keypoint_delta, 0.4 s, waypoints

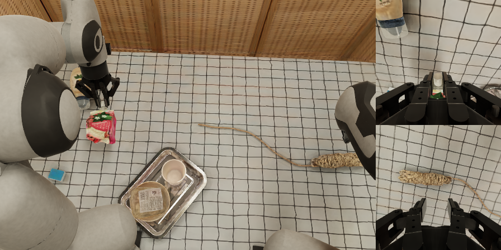R 440 805 302, 0 100 0, -99 0 -14, 35. L -264 908 457, 1 92 -40, 99 3 10, 14. Camera 1025, 0 92 38, 100 0 0

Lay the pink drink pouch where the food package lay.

R500500500496500499505500501 L578541566513495500542497495
